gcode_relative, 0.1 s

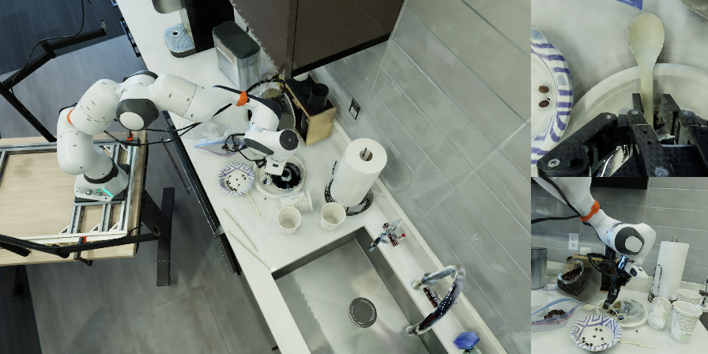R 669 16 41, -19 31 -93, 85 52 0, 24. Camera 625 -707 1307, 2 46 -89, 100 -6 0

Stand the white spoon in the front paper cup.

G91 G1 X-0.6 Y1.1 Z-2.6 A0.0 B0.0 C0.0 S23.6
